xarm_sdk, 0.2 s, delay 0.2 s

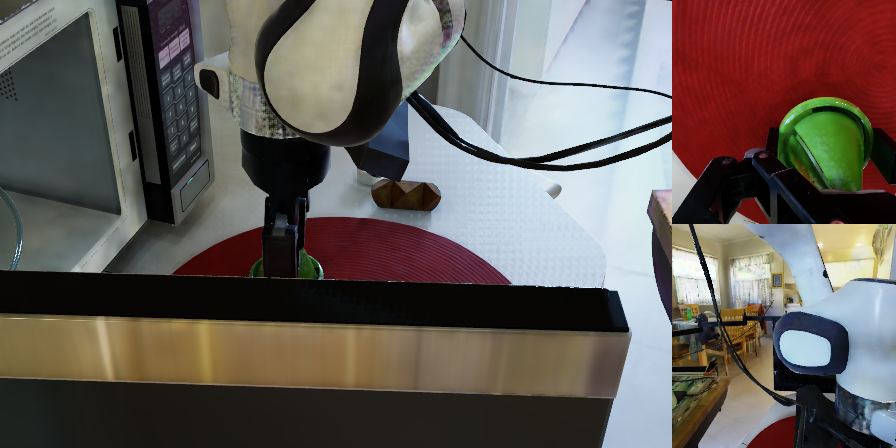R 492 -172 33, 2 1 -100, 8 100 1, 68. Camera 469 494 581, -2 -81 -59, -100 3 0
arm.set_servo_cartesian([492.0, -172.0, 33.3, 179.5, 0.9, 175.2])
arm.set_gripper_position(661)

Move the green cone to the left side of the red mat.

arm.set_servo_cartesian([482.1, -160.4, 55.5, 179.9, 0.1, 174.4])
arm.set_gripper_position(270)
